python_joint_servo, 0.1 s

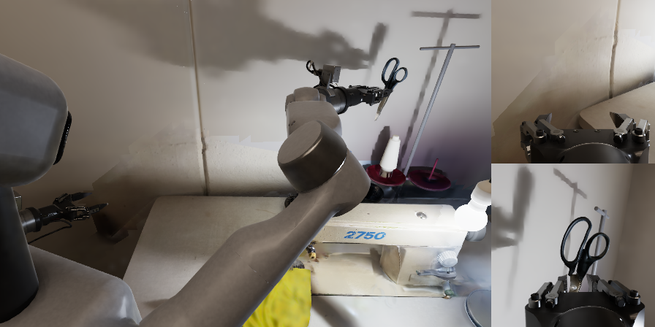R joints -116 -62 69 59 131 -2 56, 821 -463 448, 75 -65 -5, -64 -75 17, 29. L joints 108 -52 -71 -135 -53 25 13, 417 316 133, 92 -28 -28, -28 -96 3, 88. Camera -107 -373 779, 77 28 -57, 34 -94 0
right.servo_j([-2.020, -1.087, 1.200, 1.036, 2.278, -0.034, 0.972])
right.gripper.move(0.029)
left.servo_j([1.893, -0.899, -1.234, -2.359, -0.929, 0.443, 0.219])
left.gripper.move(0.088)

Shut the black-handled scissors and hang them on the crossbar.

right.servo_j([-2.063, -1.127, 1.216, 0.965, 2.296, 0.004, 1.016])
right.gripper.move(0.000)
